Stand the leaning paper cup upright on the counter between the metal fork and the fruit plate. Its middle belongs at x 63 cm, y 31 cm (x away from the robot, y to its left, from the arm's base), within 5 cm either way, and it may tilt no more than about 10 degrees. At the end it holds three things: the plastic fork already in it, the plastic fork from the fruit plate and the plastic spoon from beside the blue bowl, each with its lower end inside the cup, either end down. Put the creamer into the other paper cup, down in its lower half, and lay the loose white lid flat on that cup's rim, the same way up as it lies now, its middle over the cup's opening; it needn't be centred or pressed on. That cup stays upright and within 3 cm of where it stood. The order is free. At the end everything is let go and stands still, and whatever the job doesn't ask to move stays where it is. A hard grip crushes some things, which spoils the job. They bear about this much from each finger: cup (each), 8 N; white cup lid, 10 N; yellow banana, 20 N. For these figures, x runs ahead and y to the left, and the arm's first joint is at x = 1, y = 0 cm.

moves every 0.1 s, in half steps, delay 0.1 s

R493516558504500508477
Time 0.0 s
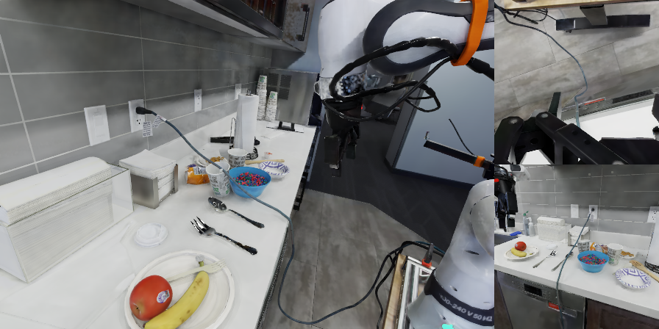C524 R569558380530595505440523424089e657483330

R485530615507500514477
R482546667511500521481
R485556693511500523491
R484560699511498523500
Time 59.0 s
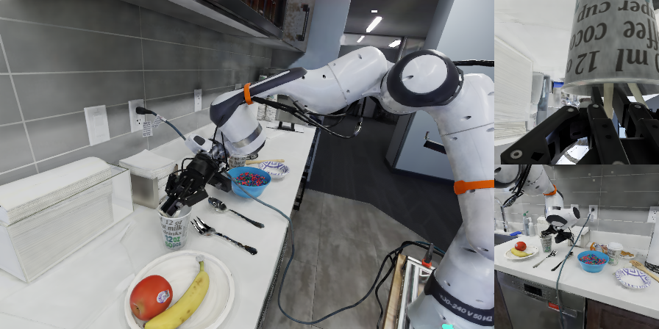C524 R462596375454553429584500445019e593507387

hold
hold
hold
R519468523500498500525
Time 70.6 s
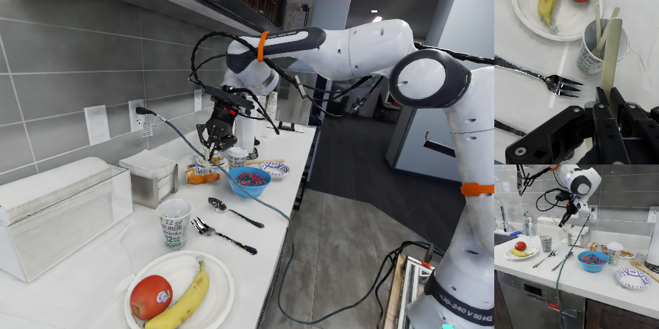C524 R479573407475576440403481516010e594502381

R414490319443560489490
R420486317443560489490
R454482369460544492490
R486478423476526495490
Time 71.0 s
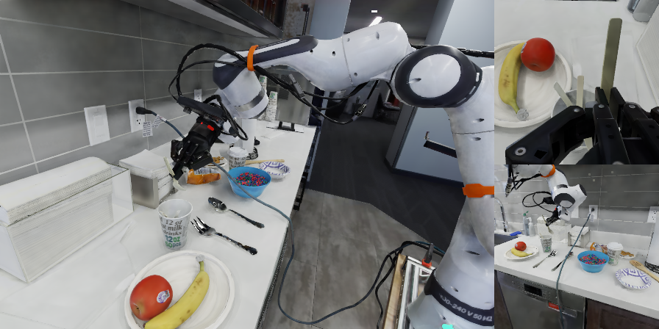C524 R463576381460559430411495546010e592501377

R510472469488514497490
R515466491494510500490
R514468495496508502490
R512470493496506502490
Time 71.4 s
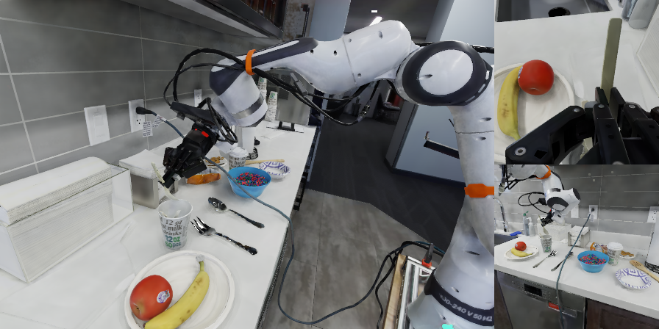C524 R461576375457556429415500552010e593500374

R512476493
R508484494
R504492496
hold
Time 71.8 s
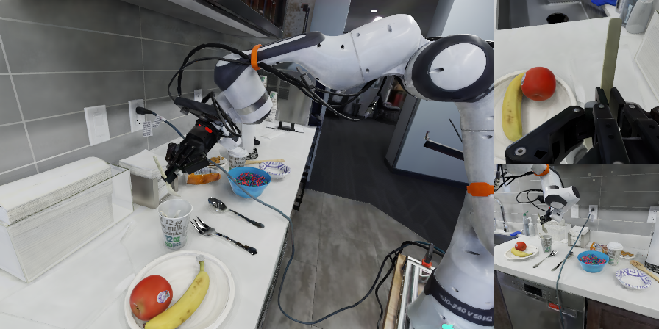C524 R463573375455555429416500554010e595497373

R498504500
R496504502
R496502502
R494502502
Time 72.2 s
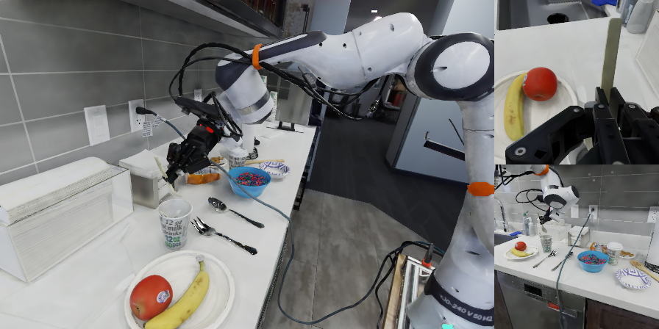C524 R464573374455555429416501554010e596497373

R494502502
R494502502
R494502502
R494502502
R494502502
R494502502
R494500502
R496500502
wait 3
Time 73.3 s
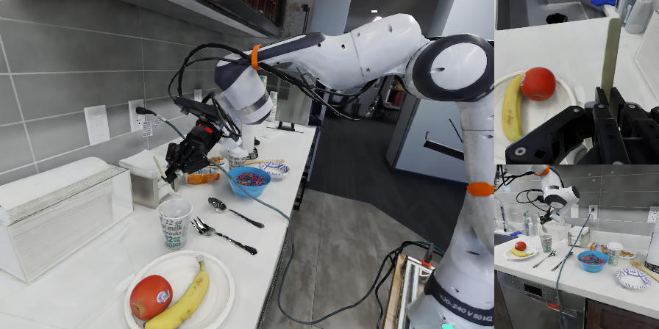C524 R463573375455555429416500554010e595497373

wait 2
R504534502
R508568506
R509598511
R511616515
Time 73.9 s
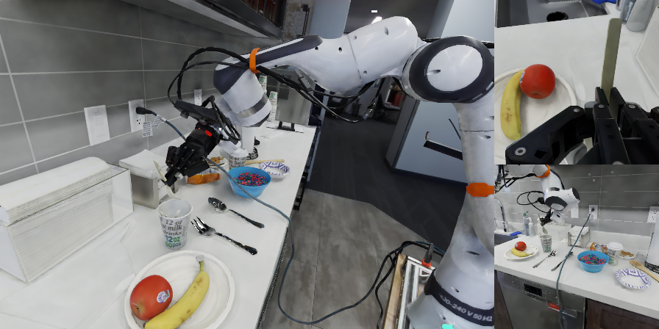C524 R463577375455555429416500554010e594499374

R513620515
R513616515
R509578511
R508542504
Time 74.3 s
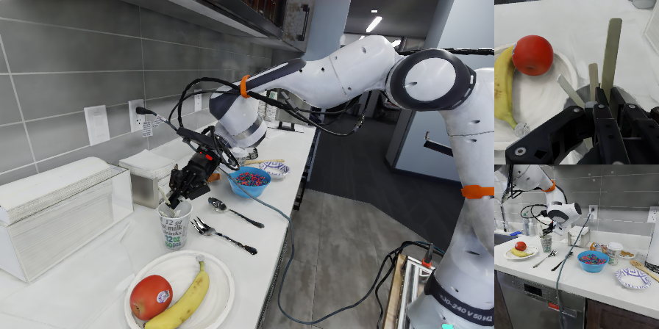C524 R464595377456555429415501553010e590504377

R504512500
R502496500
R502492500
R504492500
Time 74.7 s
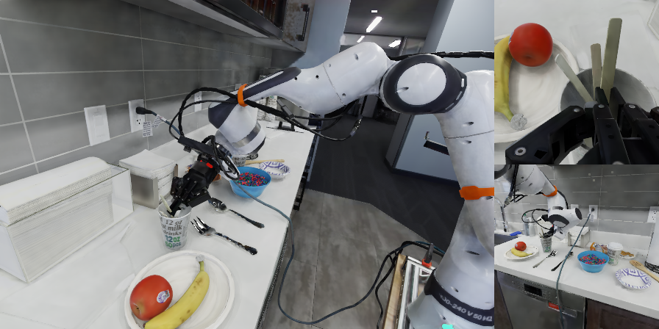C524 R464599378456554429415501553010e588506378

R504494500
R506494498
R508496498
R508498498
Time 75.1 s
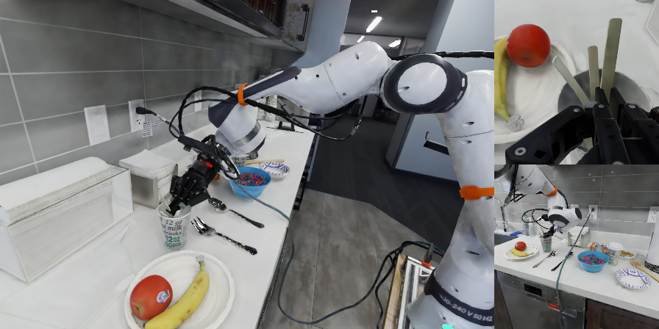C524 R464598378455554429416500554010e588506378

R508500496
R506502498
R504502498
hold
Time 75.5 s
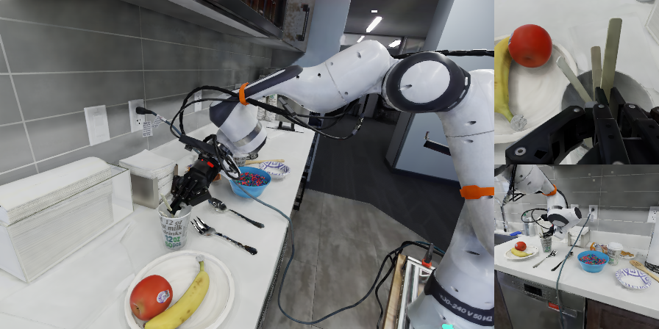C524 R465598378455554429416500554010e589505378

hold
hold
hold
R498498500500500500514
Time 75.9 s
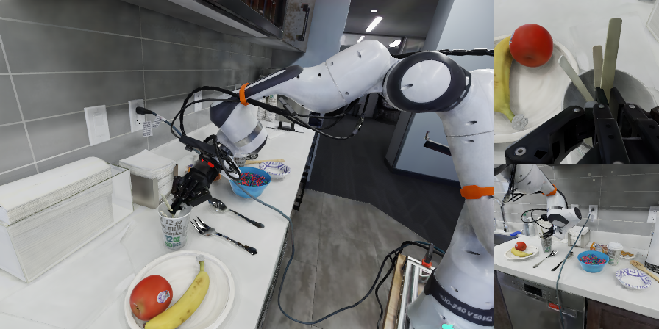C524 R465598378455555429416500554010e589505378

R498498500500500500510
R498498500500500500510
hold
hold
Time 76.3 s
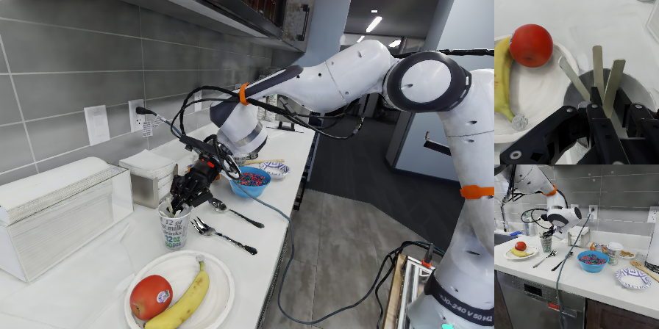C524 R465598378455555429416500554020e589505378

hold
R513474523
R525448546
R542410571
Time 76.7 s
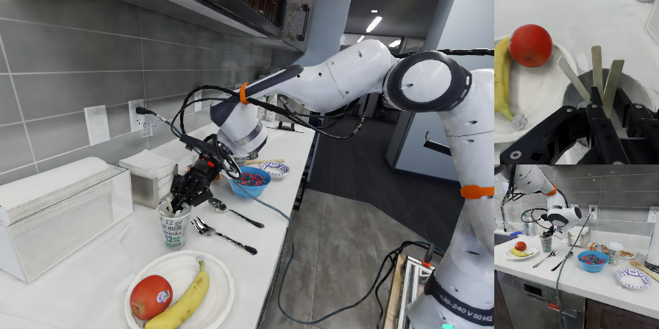C524 R465597379454555430416500554020e590504378

R559380584
R555406561498496496500
R540442534498496492500
R526482507499496490500
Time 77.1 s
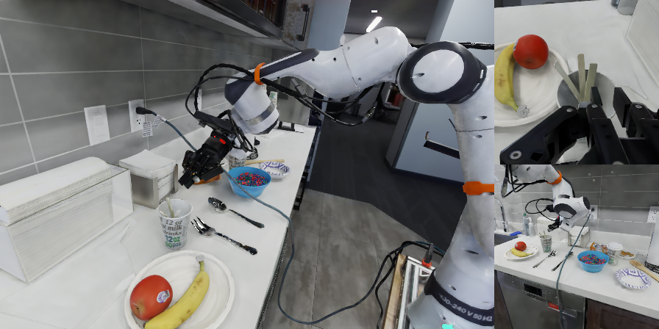C524 R470582390451553431417496556020e596499379

R516506493499494490500
R515514491499494490500
R513512491499494490500
R508510494500496492500
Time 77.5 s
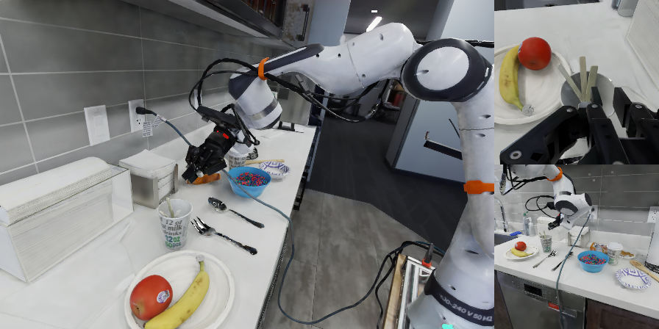C524 R472580391452553430417498555020e598498378

R504506498
R500504502
R498500504
R496498504
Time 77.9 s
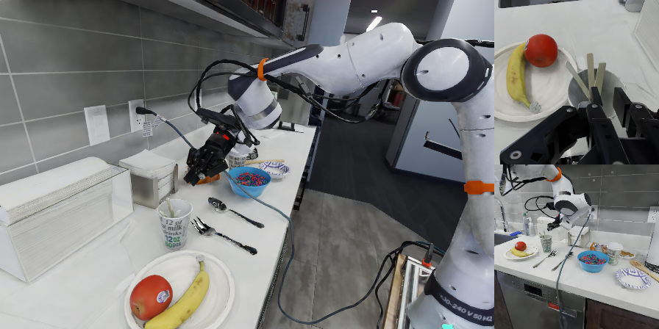C524 R473581390455555429416500554020e597498378

R494498504
R494498504
R496500502
R496502502
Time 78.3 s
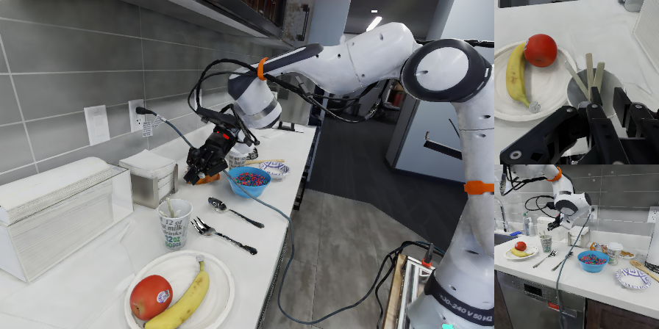C524 R473581390455555430416500554020e597498378

hold
hold
R500476500500500500540
R500450500500500500540
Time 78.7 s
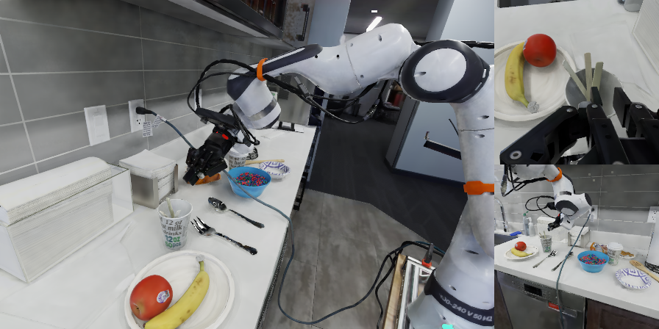C524 R472581390455555429416500554022e597499378

R502452500500500500540
R504462500500500500540
R508478498500500500540
R510488497500500500535
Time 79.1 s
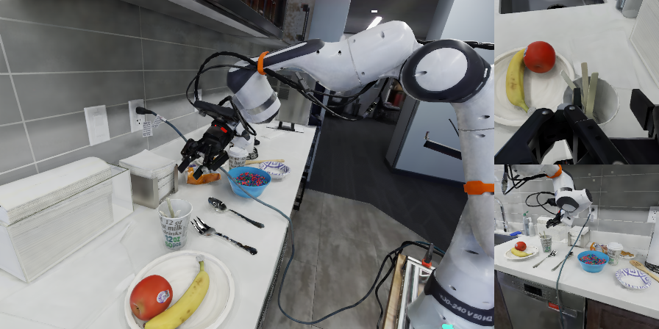C524 R471576391455554429416500554058e597499378

R510492497500502500526
R510492499500502500516
R510492499500502500506
R510494499
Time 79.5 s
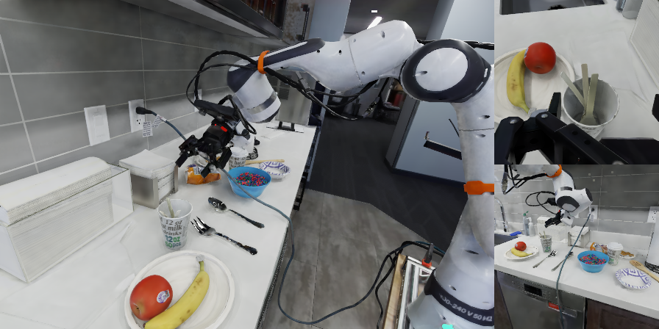C524 R471575391455554429416500554089e597498378

R510496497
R508500496
R506500498
hold
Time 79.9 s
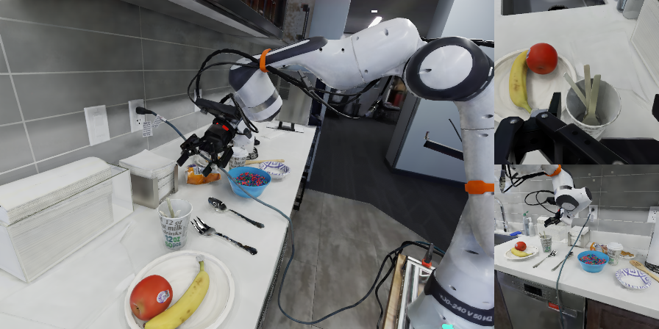C524 R473575390455554429416501554089e598497377

hold
R496500502
R494500502
R494500502
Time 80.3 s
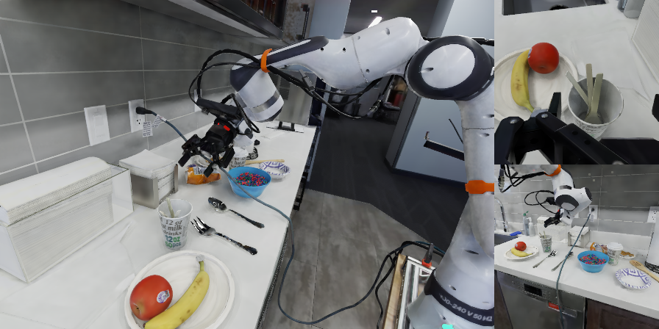C524 R473575390455555429416501554089e599497377

R494500502
R494500502
R494500502
R494500500
R494500502
R494500502
R494500500
R494500500
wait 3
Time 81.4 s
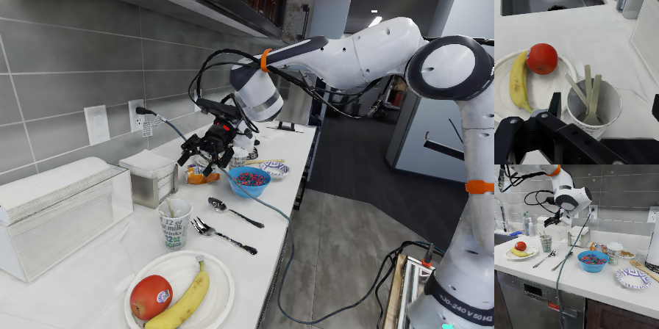C524 R473575390455554429416501554089e599497377

hold
hold
hold
hold
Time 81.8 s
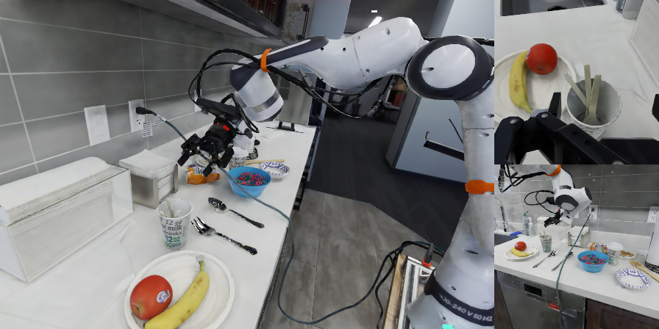C524 R473575390455554429416501554089e599497377

hold
hold
hold
hold
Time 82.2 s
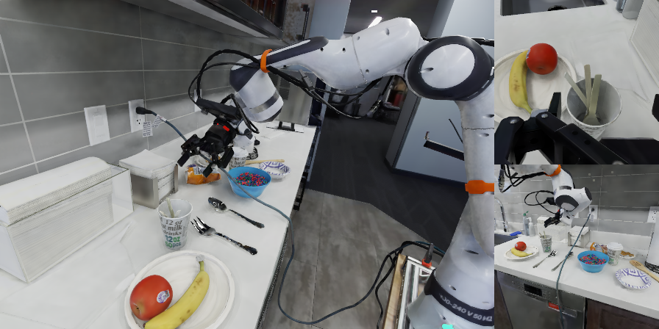C524 R473575390455554429416500554089e599497377

hold
hold
hold
hold
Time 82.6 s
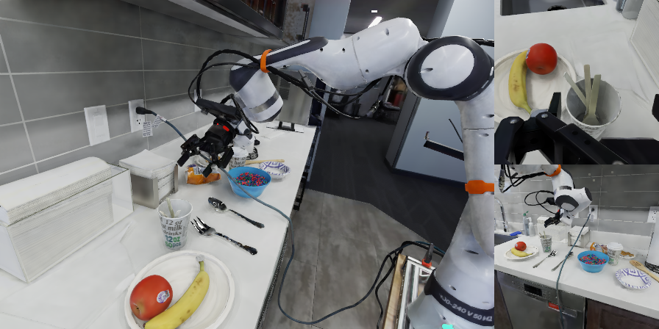C524 R473575390455554429416500554089e598497377

done
